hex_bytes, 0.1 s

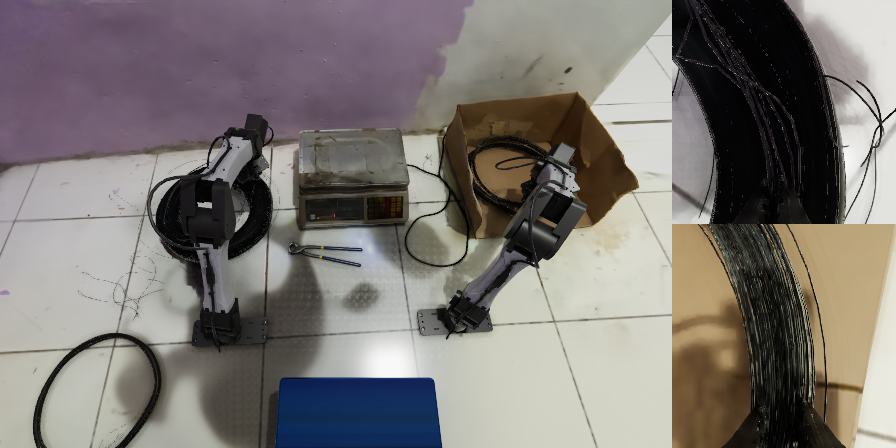R 618 911 543, 42 90 12, 28 0 -96, 15. L -276 906 649, -28 93 25, 79 7 61, 5. Camera 992, 0 89 46, 100 0 0

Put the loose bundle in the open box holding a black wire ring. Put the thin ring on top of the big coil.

7EC7FE8268008107FFFFF8008008007F97F9806FFF
